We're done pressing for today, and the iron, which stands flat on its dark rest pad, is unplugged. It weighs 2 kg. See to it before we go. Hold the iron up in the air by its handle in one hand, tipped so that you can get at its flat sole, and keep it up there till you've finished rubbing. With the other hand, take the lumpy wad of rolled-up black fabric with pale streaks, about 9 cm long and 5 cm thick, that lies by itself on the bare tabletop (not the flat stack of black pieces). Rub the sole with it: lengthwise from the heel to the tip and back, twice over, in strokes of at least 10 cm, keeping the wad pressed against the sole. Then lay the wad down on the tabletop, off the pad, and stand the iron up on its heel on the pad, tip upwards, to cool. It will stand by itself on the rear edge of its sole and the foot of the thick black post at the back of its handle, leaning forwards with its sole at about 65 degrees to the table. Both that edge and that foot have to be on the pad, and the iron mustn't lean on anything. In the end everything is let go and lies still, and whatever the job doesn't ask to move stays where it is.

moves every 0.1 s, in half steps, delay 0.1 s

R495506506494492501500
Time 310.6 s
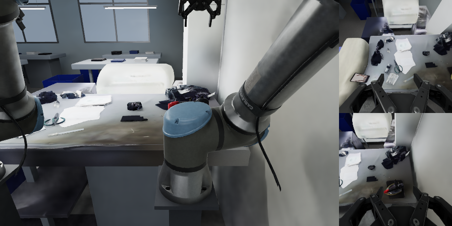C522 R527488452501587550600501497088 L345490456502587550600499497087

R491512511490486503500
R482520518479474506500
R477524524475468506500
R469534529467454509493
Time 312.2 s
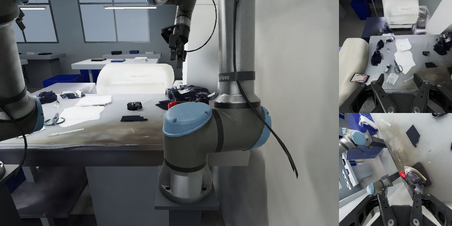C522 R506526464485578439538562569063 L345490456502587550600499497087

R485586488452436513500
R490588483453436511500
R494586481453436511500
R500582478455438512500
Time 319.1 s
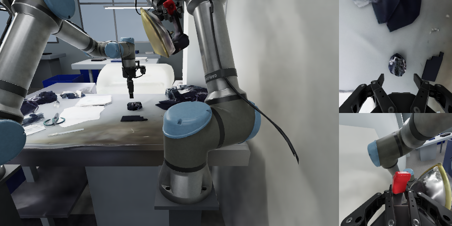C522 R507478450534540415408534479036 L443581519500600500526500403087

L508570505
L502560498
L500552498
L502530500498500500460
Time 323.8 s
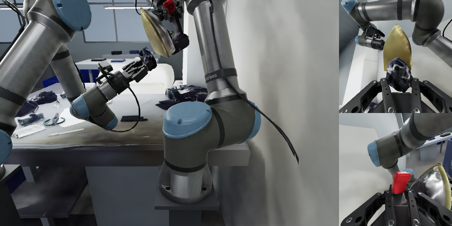C522 R507478450534540415408534479036 L481515446578451539551512415054

L524470523
L520476516
L519484512
L516490504
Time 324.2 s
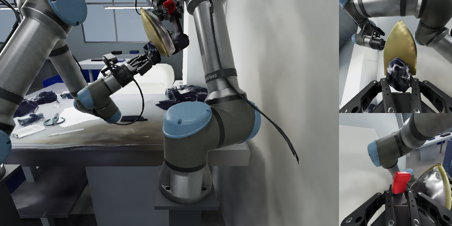C522 R507478450534540415408534479036 L485510450579452539550512414053

L516490506
L510492503
L506494501
hold
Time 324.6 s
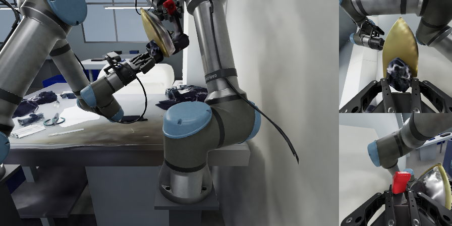C522 R507478450534540415408534479036 L487509451579452539550512414053

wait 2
L504496500
L508494503
L508496503
L506498501
R496502500 L502498496
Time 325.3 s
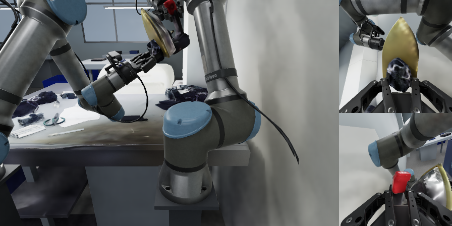C522 R507478450534539415408534479036 L488508451579452539550512414053

R496502500
R496502500
R496500500
R496500500
R496500500
R496500500
R496500500
R496500500
R496500500
R496500500
R496500500 L497486494
R496500500 L491474489
R496502500 L482452480
R496502502 L476440477
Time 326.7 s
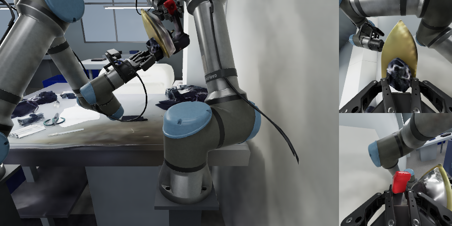C522 R507478449534539415409534479036 L487506450579452539550512414053

R496502502 L471428473
R494502501 L469422473
R494504501 L469420471
R494504501 L469420471
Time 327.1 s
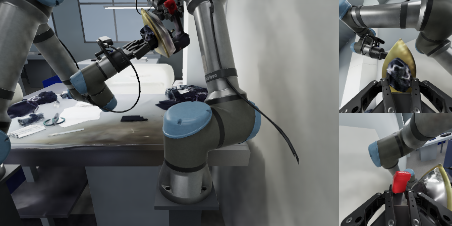C522 R508478449535539415409534479036 L482494445579453539550512414053

R494504501 L471426473
R494504501 L472430475
R494504501 L480448482
R494504501 L483460484
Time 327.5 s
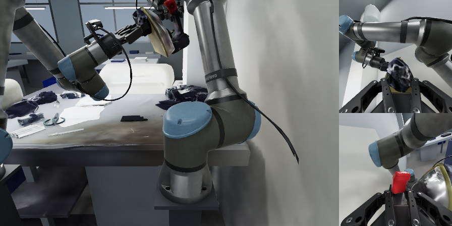C522 R508478449535539415408534479036 L477480440579452539550512414053

R494504501 L493480493
R494504501 L496490498
R494502501
R494502501
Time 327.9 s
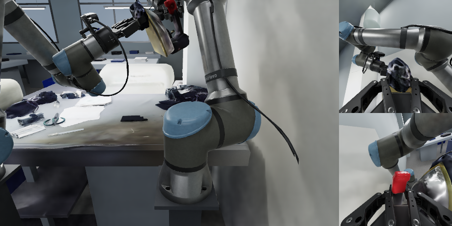C522 R507478449534539415408534479036 L476477439579452539550512414053

R494502501
R496502500
R496502500
R496502500
R496502502
R496502502
R496502502
R496502500
R496502500
R496502500 L506512505
R496502502 L511524511
R496502500 L522548520
R494500499 L529564527
R492500497 L537578532
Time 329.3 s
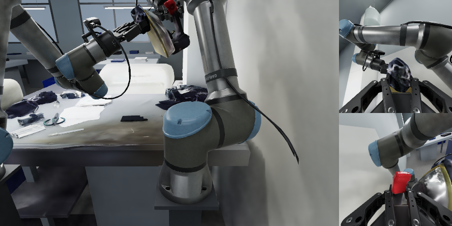C522 R508478450535540415409534479035 L477482441578452539550512414053

R486498495 L535580532
R488498495 L537582534
R496498498 L544582539
R492500497500502502464 L500500500500500500490
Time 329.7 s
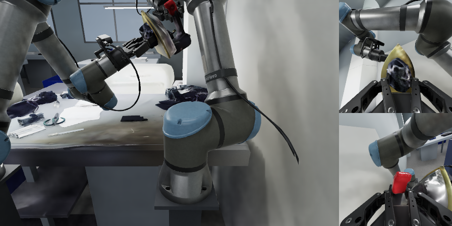C522 R508478450535539415409535479037 L482493445578451539550513414053

R488496495500502502463 L500500500
R490498495500502502463 L467446473
R489494493 L487470489
L496494500
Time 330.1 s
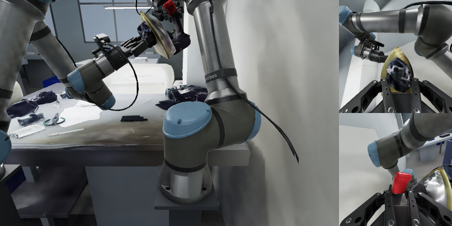C522 R507478450533539414408534480037 L481492444578451538550513414053

hold
hold
L505508509502502500490
L509516513
L518532524504504498490
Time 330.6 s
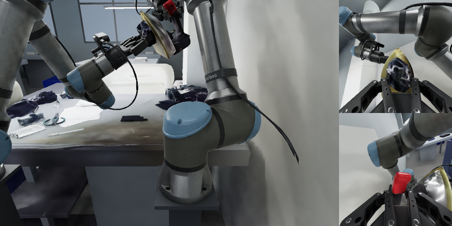C522 R507478450534540415408534479037 L481492445579451538550513414053

L521544528504504498490
L527554535506504499490
R494500499 L527558535
R496500500 L527556533504502500490
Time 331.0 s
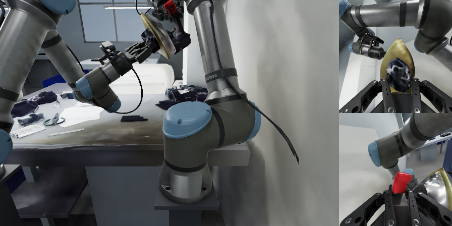C522 R507478450534540415408534479038 L485499449579449534548516414053

R496500500 L525552529
L520542522504504500490
R496500500 L514532518
L507518509
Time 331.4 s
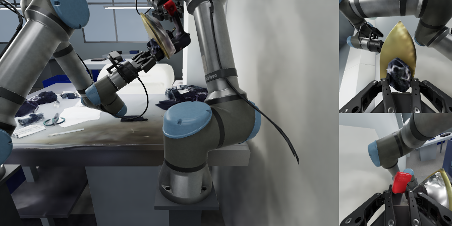C522 R507478450534540415408534479038 L489507454579448532547518413053

L503510506
L502504502
L502504502
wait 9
L494492495
L489480489
L478458478
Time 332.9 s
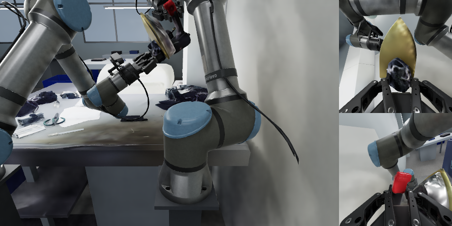C522 R507478450534539415408534479038 L489508454579448532546518413053

L473446471
L467434465
L468430463
L469430465
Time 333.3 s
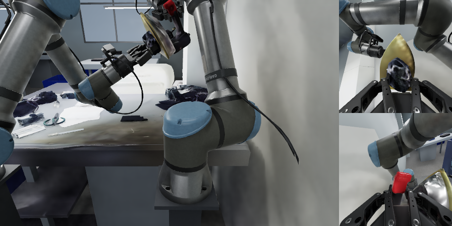C522 R507478449534539415408534479038 L484499449579448532546518413053

L471432467
R498502502 L473438469
R496504502502500500465 L475440469
R496504502502502500466 L480452476
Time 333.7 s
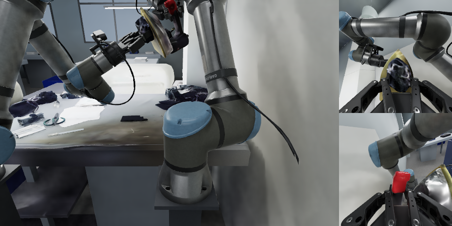C522 R507478449534539415408534479035 L479487444579448532546518413053

R496504502502502500466 L484462482
R496504502 L493480491
R496504504 L496490496
R498502502
